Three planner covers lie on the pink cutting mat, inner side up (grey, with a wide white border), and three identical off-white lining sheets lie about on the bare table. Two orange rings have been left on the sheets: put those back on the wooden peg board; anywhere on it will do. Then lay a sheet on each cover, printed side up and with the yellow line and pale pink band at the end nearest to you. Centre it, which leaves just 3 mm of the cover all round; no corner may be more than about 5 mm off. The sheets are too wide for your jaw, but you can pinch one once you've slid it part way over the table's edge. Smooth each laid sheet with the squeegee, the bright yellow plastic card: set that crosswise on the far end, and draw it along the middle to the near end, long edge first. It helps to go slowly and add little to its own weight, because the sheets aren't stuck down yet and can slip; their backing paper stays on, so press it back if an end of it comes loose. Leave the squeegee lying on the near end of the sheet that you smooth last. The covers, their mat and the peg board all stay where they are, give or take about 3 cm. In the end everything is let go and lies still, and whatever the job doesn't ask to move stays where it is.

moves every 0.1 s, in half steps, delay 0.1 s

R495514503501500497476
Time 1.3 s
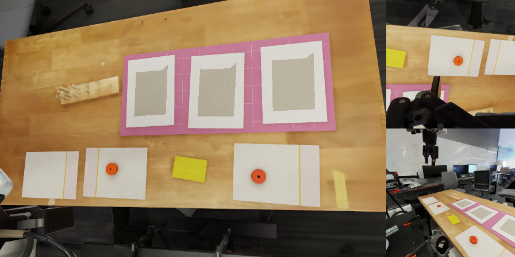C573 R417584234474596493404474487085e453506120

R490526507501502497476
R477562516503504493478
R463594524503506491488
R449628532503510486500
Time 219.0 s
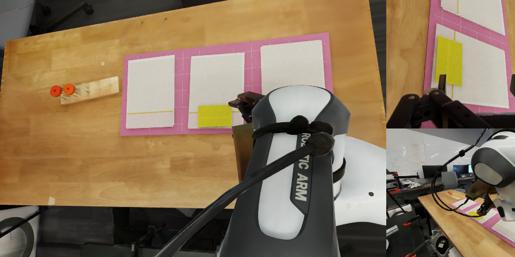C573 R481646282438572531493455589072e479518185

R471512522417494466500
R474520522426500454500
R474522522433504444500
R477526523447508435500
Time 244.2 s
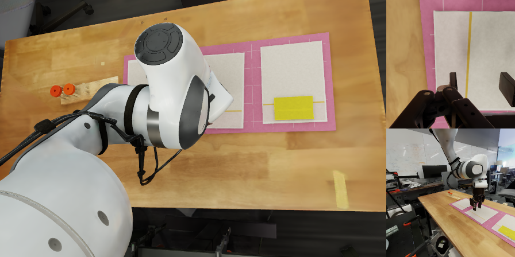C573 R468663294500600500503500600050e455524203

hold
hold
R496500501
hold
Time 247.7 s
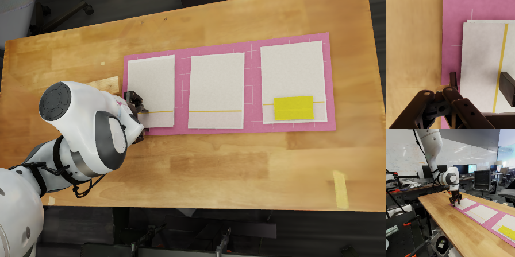C573 R416674288499600508497492600050e436527205

R499500506506502498500
R498500504
hold
hold
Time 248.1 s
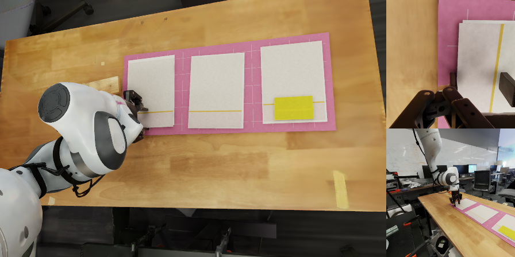C573 R416674289500599511497489599050e435527205

hold
R505500497
R504500495
R502500496
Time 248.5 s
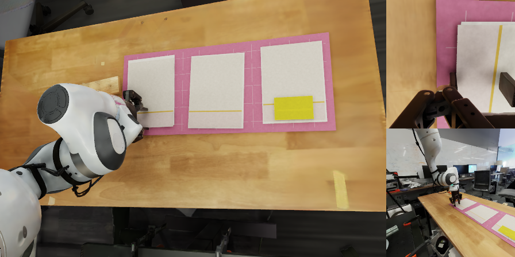C573 R416674289500599511498489599050e434527205

R501498497
R501498497
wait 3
R500496500
R499496503
R501496504
R499496506
R498496508
R498496508
R499496510
R499496510
R499496510
R499496510
R499496510
R498496508
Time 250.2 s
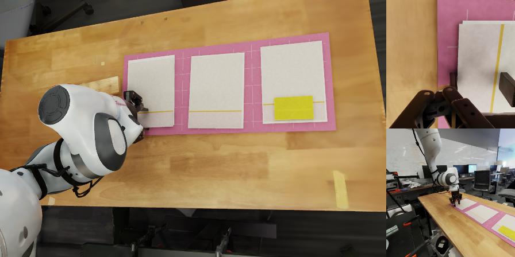C573 R416674289500599511498489599050e434527205

R501498504
hold
hold
hold
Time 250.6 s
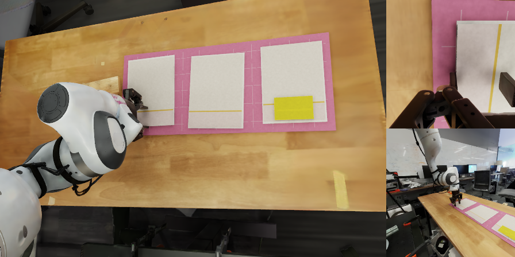C573 R416674290500599512498488599050e434527205

hold
hold
hold
hold
R500498500
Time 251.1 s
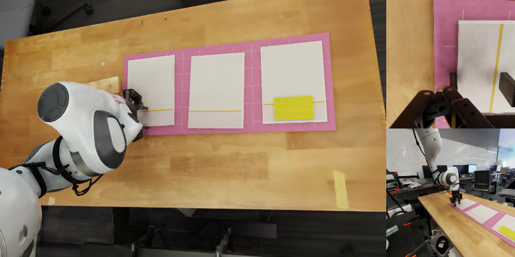C573 R416674290500599511498489599050e435527205

R500496500
R500486500
R501474497
R504460507496500501500
R509446513490500499500
R513444527486500500500
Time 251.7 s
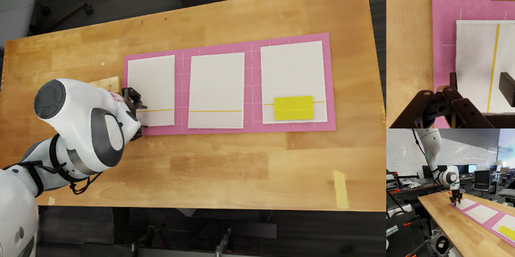C573 R416671291501600509498491600050e436526204

R516448538484500501500
R512462535487498502500
R504478528488498503500
R497494517492498506500
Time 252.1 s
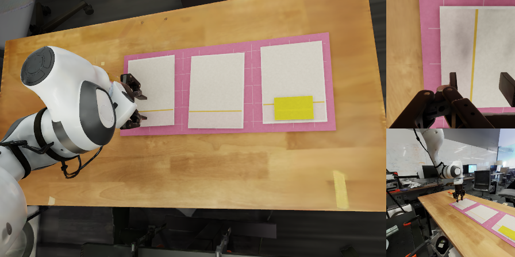C573 R420662296503600502498498600050e438525204

R488506508494498506500
R485512503497498507500
R484512501499500506500
R486510500499500506500
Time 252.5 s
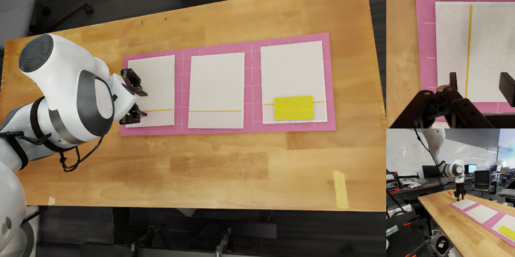C573 R421662296503600500498500600050e438525204

R487508502499500506500
R488508503
R492506503
R495504503
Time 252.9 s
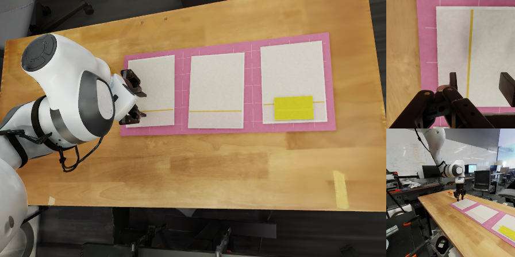C573 R419663296500600499498501600050e438526205

hold
hold
hold
hold
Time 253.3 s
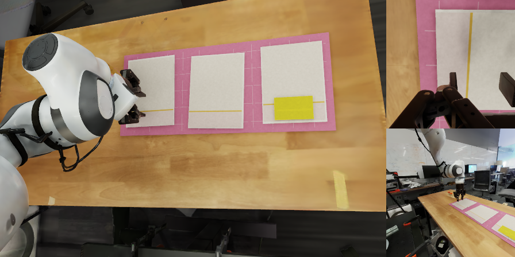C573 R419663297500600499498501600050e438526205

hold
hold
hold
hold
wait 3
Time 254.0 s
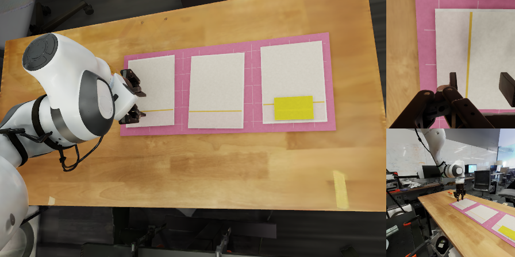C573 R419663297500600499498501600050e438526205

hold
R499486498500500500534
R501472497500500500534
R501436494500500500532
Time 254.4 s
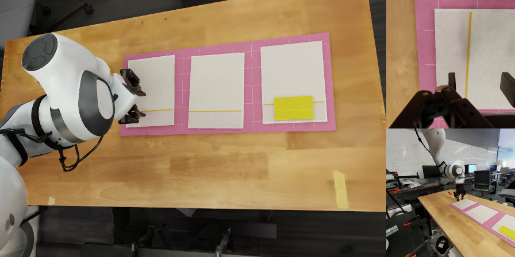C573 R419663297500600500498500600061e438525204

R502402492500500500524
R502364484497500499515
R502336477497500499507
R503322472
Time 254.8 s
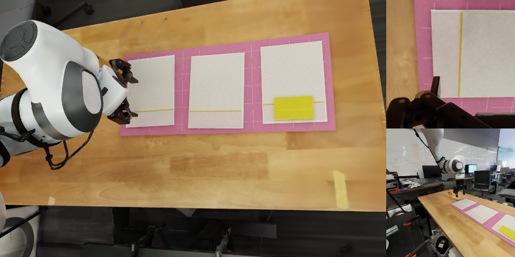C573 R419648299500600502498498600085e439520198

R503318469
R503336469
R502354470
R502394474
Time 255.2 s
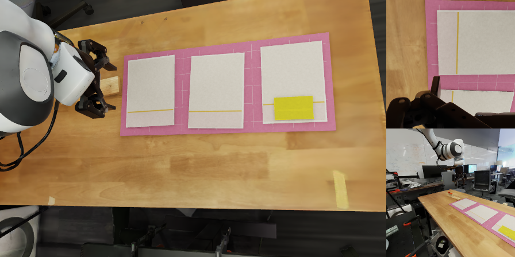C573 R418620297500600502498498600085e441512187

R503424479
R505460482494500499500
R504482485494500499500
R504494488494500499500
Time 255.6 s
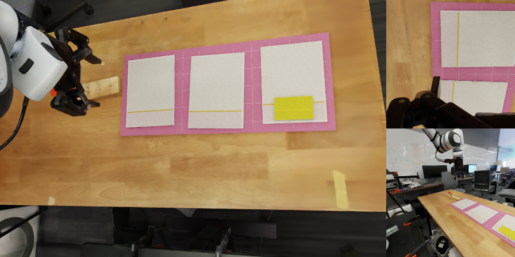C573 R418614296500600502498498600085e442510183

R504496488494500499500
R504496488
R502496492
R502496496
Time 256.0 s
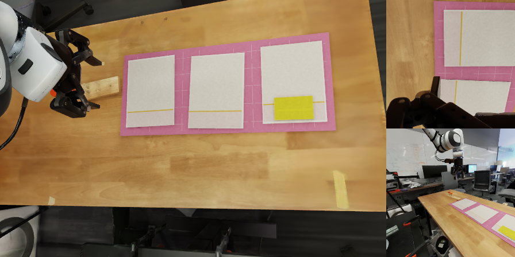C573 R419614294500600500498500600085e442510182

R502496499
hold
hold
hold
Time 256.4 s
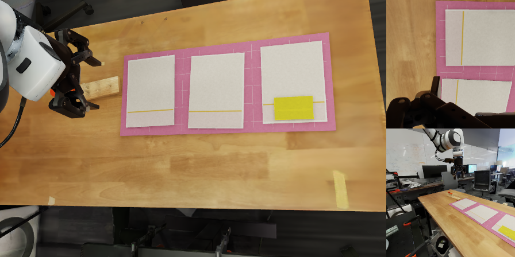C573 R419613294501600500498500600085e442510182

hold
hold
hold
hold
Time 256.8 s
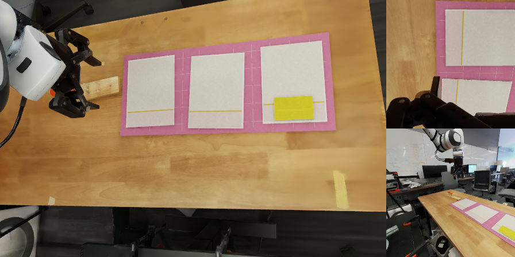C573 R419613294500600500498500600085e442510182

hold
hold
hold
hold
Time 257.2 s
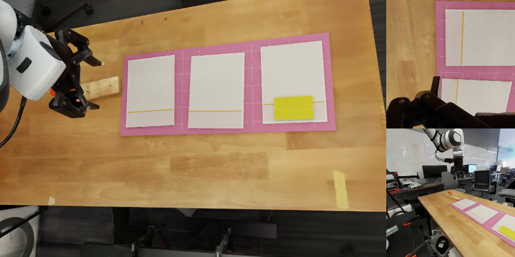C573 R419613294500600500498500600085e442510182

hold
hold
hold
hold
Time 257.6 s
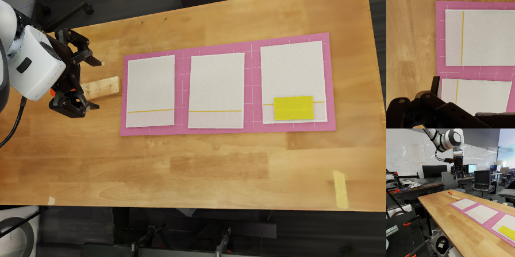C573 R419613294500600500498500600085e442510182

done
